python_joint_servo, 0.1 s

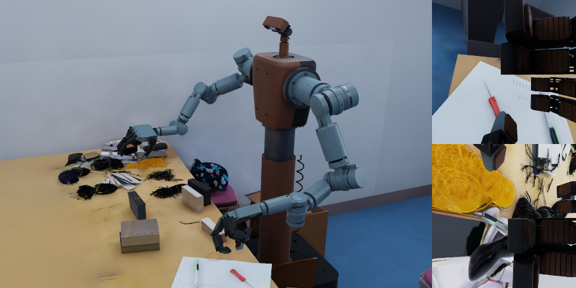R joints 151 -57 -34 48 -68 -58 -22, 604 -374 72, 19 -13 -97, -95 21 -21, 100, tips -76 -56 119, -103 -169 115, -80 -182 111, -14 -81 61, 5 -92 53. L joints -75 -69 -119 87 -120 -24 -43, 472 608 92, -1 55 -84, 92 34 20, 36, tips -73 78 105, -76 124 112, -53 135 111, -12 83 61, 8 91 52. Camera 937 1743 893, -32 -88 -34, -94 34 0
right.servo_j([2.627, -0.996, -0.586, 0.845, -1.191, -1.005, -0.380])
right.gripper.move(0.100)
right.move_thumb(-0.076, -0.056, 0.119)
right.move_index(-0.103, -0.169, 0.115)
right.move_middle(-0.080, -0.182, 0.111)
right.move_ring(-0.014, -0.081, 0.061)
right.move_little(0.005, -0.092, 0.053)
left.servo_j([-1.317, -1.212, -2.079, 1.523, -2.101, -0.423, -0.751])
left.gripper.move(0.036)
left.move_thumb(-0.073, 0.078, 0.105)
left.move_index(-0.076, 0.124, 0.112)
left.move_middle(-0.053, 0.135, 0.111)
left.move_ring(-0.012, 0.083, 0.061)
left.move_little(0.008, 0.091, 0.052)

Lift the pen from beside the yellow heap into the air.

right.servo_j([2.699, -0.954, -0.659, 0.817, -1.166, -0.924, -0.358])
right.move_thumb(-0.076, -0.057, 0.119)
right.move_index(-0.104, -0.169, 0.115)
right.move_ring(-0.014, -0.082, 0.062)
left.gripper.move(0.038)
left.move_index(-0.075, 0.123, 0.111)
left.move_ring(-0.012, 0.082, 0.061)
